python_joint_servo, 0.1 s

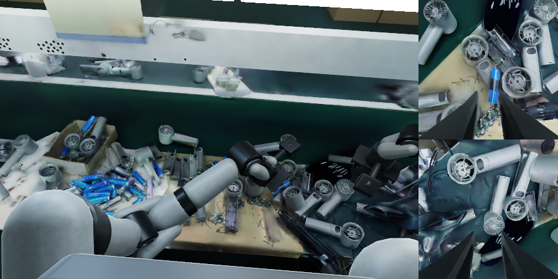R joints -62 69 -62 -79 -30 -52 -57, 411 -379 167, 1 0 -100, 56 83 0, 33. L joints -17 -2 -47 -100 21 68 6, 453 -174 109, 40 -50 -77, -78 -63 1, 26. Camera -24 10 758, 68 3 -73, 8 -100 3
right.servo_j([-1.075, 1.209, -1.091, -1.382, -0.523, -0.908, -0.993])
right.gripper.move(0.033)
left.servo_j([-0.303, -0.036, -0.827, -1.745, 0.360, 1.194, 0.110])
left.gripper.move(0.026)

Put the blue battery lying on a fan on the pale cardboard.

right.gripper.move(0.036)
left.servo_j([-0.306, -0.061, -0.829, -1.721, 0.352, 1.195, 0.116])
left.gripper.move(0.027)
